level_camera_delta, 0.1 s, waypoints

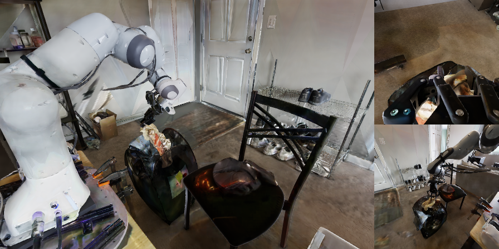R -278 514 1018, -73 68 -10, -24 -12 96, 40. Camera 483, -1 46 89, 100 2 0

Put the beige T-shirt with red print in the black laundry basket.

R514537508504493500473
